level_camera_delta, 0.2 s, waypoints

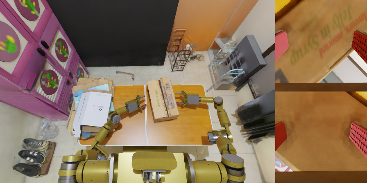R 332 1240 518, -87 43 23, 11 64 -76, 82. L 50 1224 493, 80 35 49, -13 -69 71, 81. Camera 1323, -2 90 43, 100 2 0

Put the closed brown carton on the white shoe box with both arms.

R500500500500500500501 L501504500501500501502
